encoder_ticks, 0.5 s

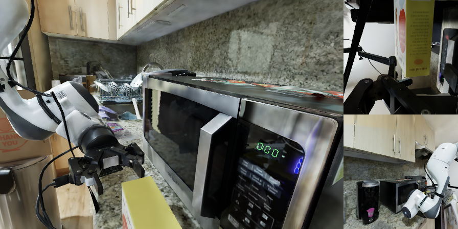R joints 7 21 -2 -129 -76 86 153, 448 -230 126, -17 -98 -6, 98 -17 1, 71. Camera 319 -456 321, 71 65 -27, 69 -73 6
2124,2285,2023,580,1187,3027,3794,71

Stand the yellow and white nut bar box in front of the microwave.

2124,2292,2023,583,1187,3026,3798,70
